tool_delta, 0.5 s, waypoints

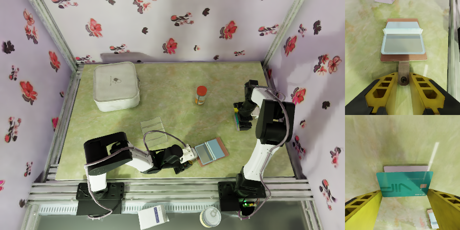R 342 940 514, -6 100 1, 7 2 -100, 84. L 81 960 310, 70 65 27, 36 0 -93, 20. Camera 972, 0 87 50, 100 0 0

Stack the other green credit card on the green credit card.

R501503516498500500495 L500500500500500500496
